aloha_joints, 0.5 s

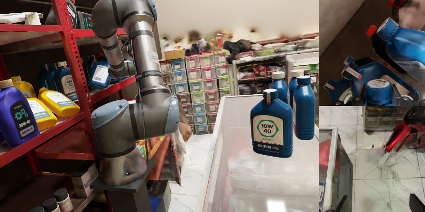R joints -73 -54 -112 -77 81 15, 376 -456 408, 46 -2 -89, -1 -100 2, 87. L joints -65 -124 -94 23 139 39, 645 768 326, 26 95 -17, 58 -29 -76, 37. Camera -551 8 391, 89 36 -28, 32 -93 -16
[-1.129, -2.165, -1.640, 0.400, 2.422, 0.676, 0.42, -1.270, -0.941, -1.962, -1.352, 1.413, 0.263, 1.00]

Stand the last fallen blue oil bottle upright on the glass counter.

[-1.110, -2.133, -1.683, 0.683, 2.434, 0.422, 0.00, -1.270, -0.941, -1.962, -1.352, 1.413, 0.263, 1.00]
